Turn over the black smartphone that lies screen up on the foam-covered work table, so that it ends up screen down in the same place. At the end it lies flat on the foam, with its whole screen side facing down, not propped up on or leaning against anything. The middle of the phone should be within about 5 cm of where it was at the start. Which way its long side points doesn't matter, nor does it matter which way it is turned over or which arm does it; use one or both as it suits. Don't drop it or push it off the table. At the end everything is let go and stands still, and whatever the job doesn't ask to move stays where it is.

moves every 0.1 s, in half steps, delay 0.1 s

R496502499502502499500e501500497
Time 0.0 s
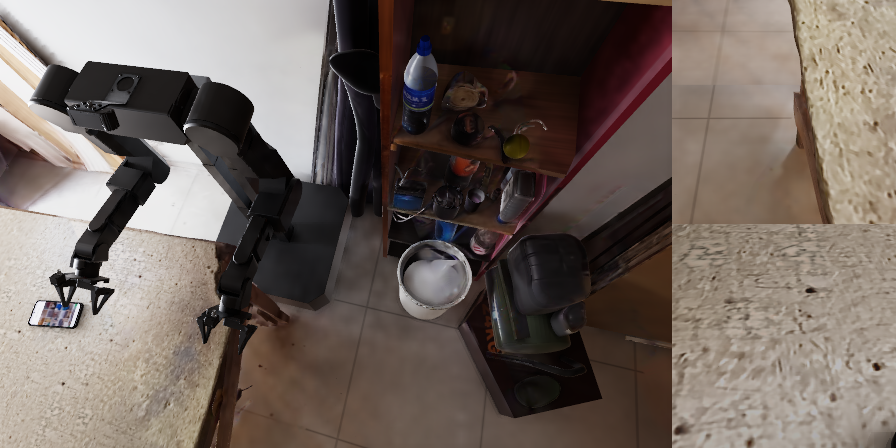C566 R290744295478535409403499523099e308742415 L398746269475538411404498527099e439742383

R477506495504510499500e500502487
R457514489506520500500e500502473
R440522481511530501500e499504456
R430524476514536498500e502504441
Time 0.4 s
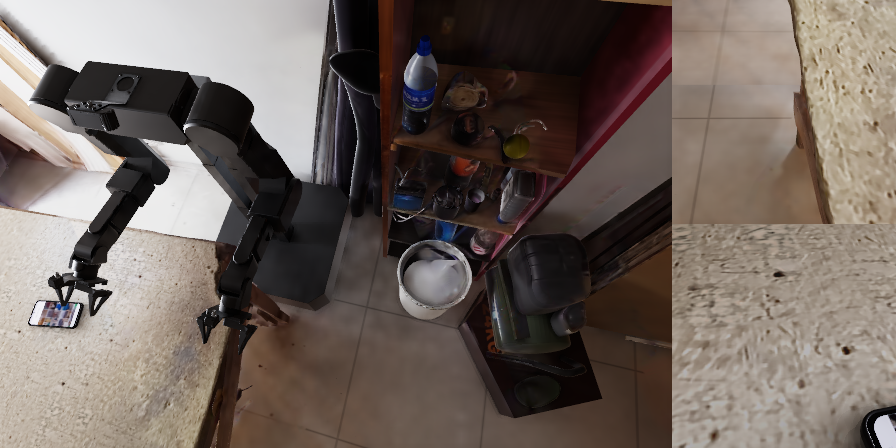C566 R284747295469539413405497532099e308742413 L398746269475538411404498527099e439742383

R426526477515542495500e504504432
R423526482515548493500e506502425
R425526488514550491500e504498419
R431524493513554489500e506494414
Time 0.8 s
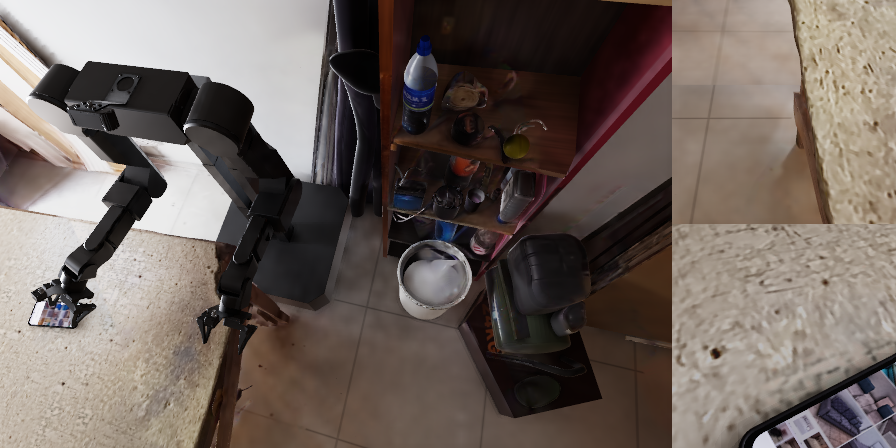C566 R270751293448547429417494556099e308743402 L398746269475538411404498527099e439742383

R436518497513556489500e505490410
R451510497511554488500e505486408
R464502499507554487500e505480408
R479498500505552488500e508478412
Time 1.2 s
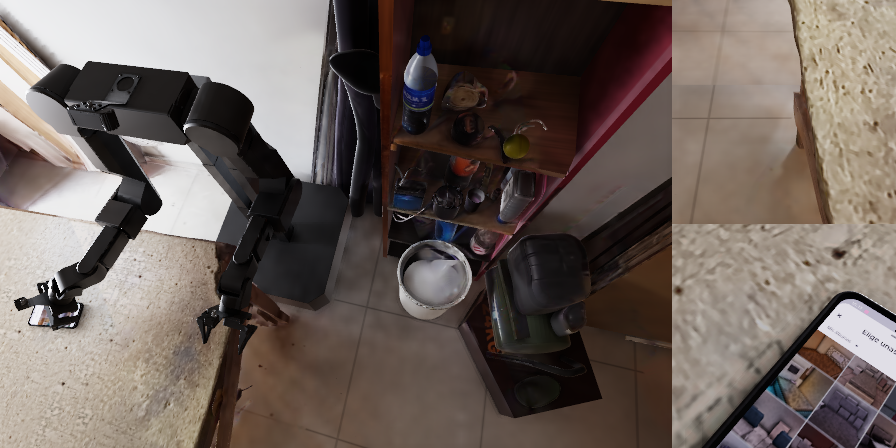C566 R255754295427557463450492586099e308740384 L398746269475538411404498527099e439742383

R491492497502550487500e506474414
R503490495498546488500e506472418
R507484489497540490500e506470427
R513484489495534491500e507472435
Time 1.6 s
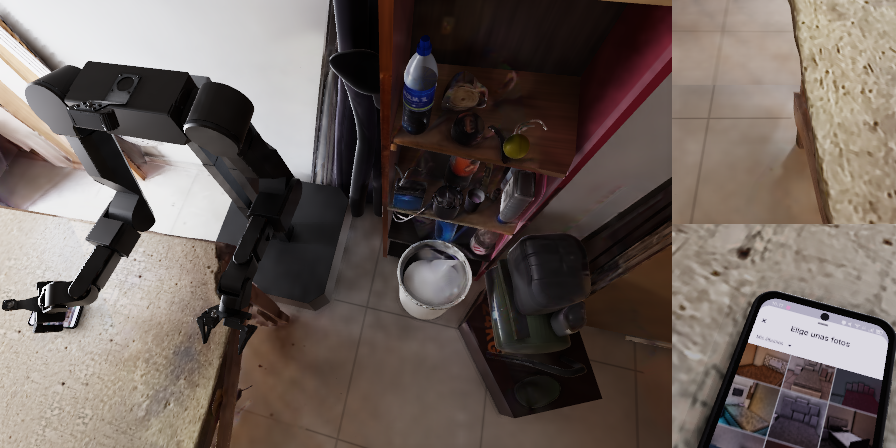C566 R253752296423562488480494598099e309736370 L398746269475538411404498527099e439742383

R517484488493530492500e507472443
R515484489494524495500e505476455
R513490489496518495500e504480465
R510492491499510496500e504488478
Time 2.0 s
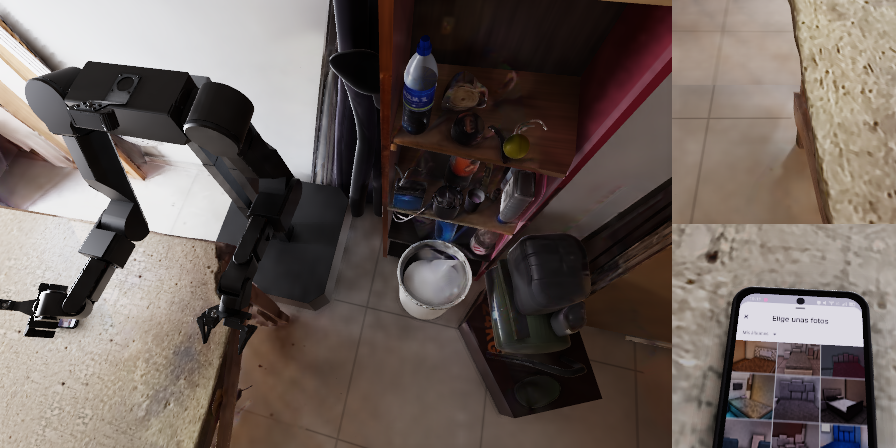C566 R256749296424565502502498600099e310731360 L398746269475538411404498527099e439742383

R506496494e505494488
R503498497
hold
hold
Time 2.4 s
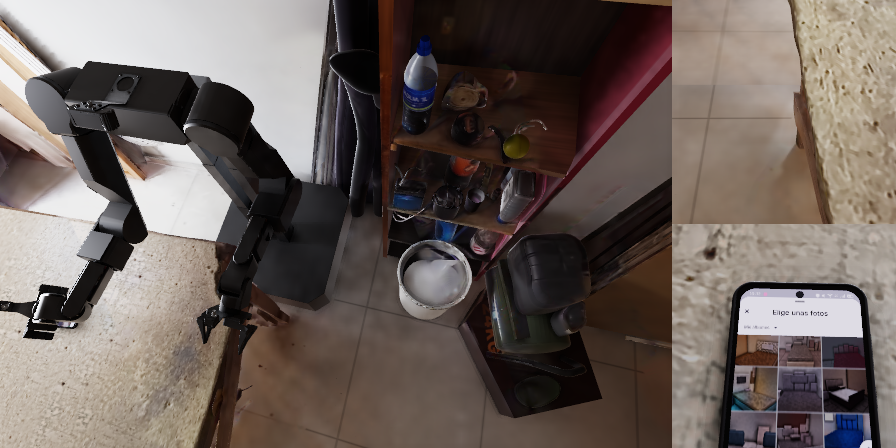C566 R257749295425566505505498600099e310730357 L398746269475538411404498527099e439742383

hold
R501496497
R499496498
hold
hold
